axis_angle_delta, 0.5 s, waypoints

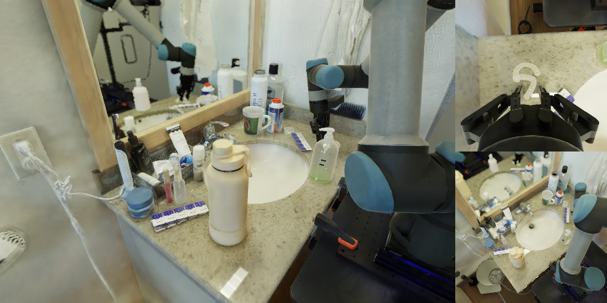R 375 -364 31, -26 1 -97, 7 100 -1, 38. Camera 121 582 499, 53 -67 -51, -79 -62 0

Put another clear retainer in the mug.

position: -0.1 0.1 -0.7; rotation: 0.44 0.90 -0.02 0.6; gripper: 1.9
